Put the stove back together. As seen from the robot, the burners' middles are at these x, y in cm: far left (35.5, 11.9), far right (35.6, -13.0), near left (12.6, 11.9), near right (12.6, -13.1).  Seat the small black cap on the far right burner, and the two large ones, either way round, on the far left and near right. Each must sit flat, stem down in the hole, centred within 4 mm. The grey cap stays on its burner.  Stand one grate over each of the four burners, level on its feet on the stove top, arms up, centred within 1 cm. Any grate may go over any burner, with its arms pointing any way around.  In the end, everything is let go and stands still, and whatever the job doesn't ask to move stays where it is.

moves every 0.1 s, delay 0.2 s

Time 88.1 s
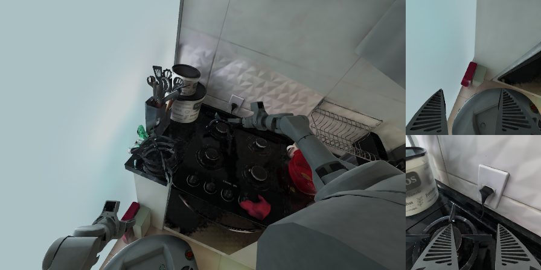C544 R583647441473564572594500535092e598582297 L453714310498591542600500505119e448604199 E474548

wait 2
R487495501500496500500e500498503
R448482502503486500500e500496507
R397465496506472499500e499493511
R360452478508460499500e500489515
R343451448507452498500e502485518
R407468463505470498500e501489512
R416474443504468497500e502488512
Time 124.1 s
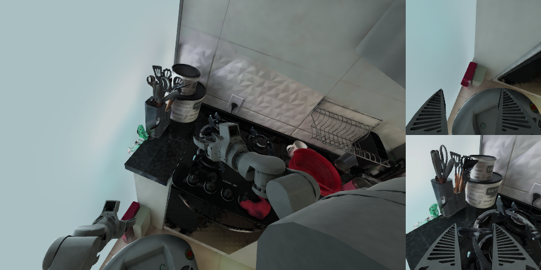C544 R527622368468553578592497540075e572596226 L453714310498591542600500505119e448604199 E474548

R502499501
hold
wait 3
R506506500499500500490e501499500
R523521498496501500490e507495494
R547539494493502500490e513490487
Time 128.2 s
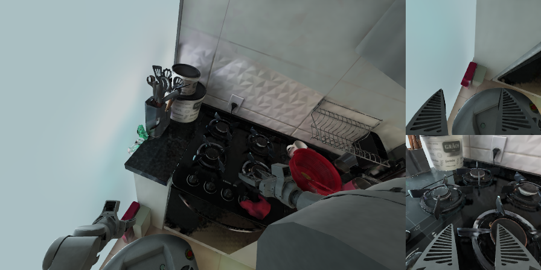C544 R589655354474565572594500533091e585584213 L453714310498591542600500505119e448604199 E474548

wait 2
R499495500
R499489500
R500485499
R501486497
R502488497
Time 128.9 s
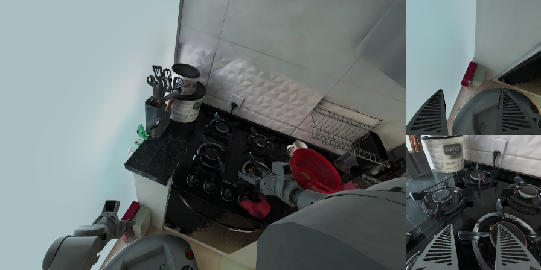C544 R588651355474564572594500534092e586584213 L453714310498591542600500505119e448604199 E474548

R501492497
R501494498
R502497498
R502499498
R501500497
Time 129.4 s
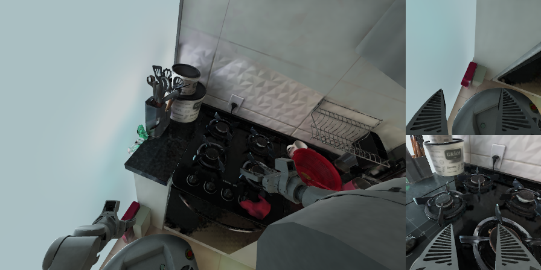C544 R588647355474564572594500534092e587583213 L453714310498591542600500505119e448604199 E474548

R501500497
R501501498
R502501498
R501500498
R501500499
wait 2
R486487490503497501500e495491487
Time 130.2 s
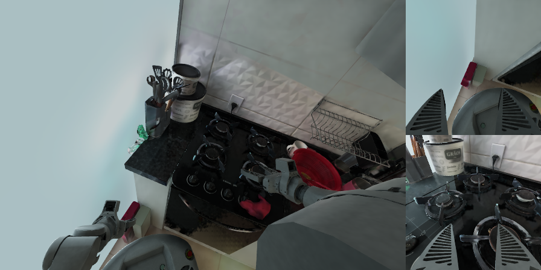C544 R589647354474565572594500533092e585580209 L453714310498591542600500505119e448604199 E474548

R457454470508492504500e482470461
R436425456511488505500e471452445
R448434461509490503500e473455455
R479469480504496501500e486476479
R497493494
hold
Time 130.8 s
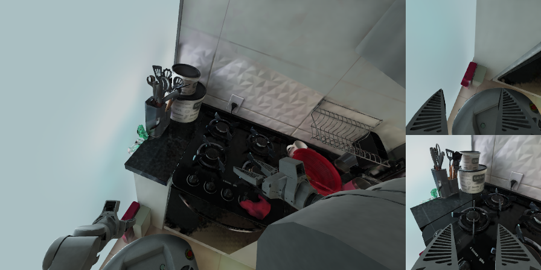C544 R568622340461553575589500546092e578568196 L453714310498591542600500505119e448604199 E474548

R500498501
R500498501
hold
hold
hold
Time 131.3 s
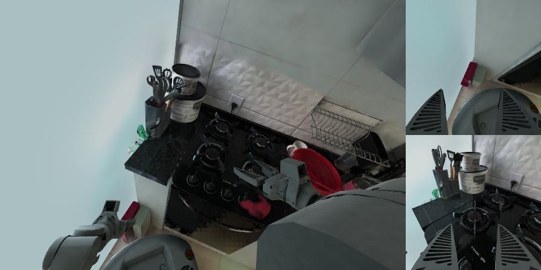C544 R568622340461553575589500546092e577566195 L453714310498591542600500505119e448604199 E474548

hold
hold
hold
hold
hold
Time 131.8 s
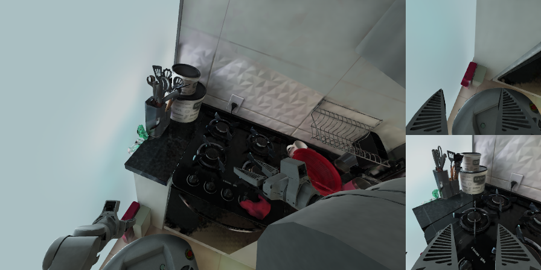C544 R568622340461553575589500546092e577566195 L453714310498591542600500505119e448604199 E474548

hold
hold
hold
hold
hold
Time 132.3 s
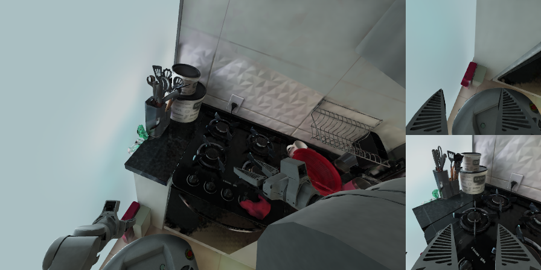C544 R568622340461553575589500546092e577566195 L453714310498591542600500505119e448604199 E474548

done
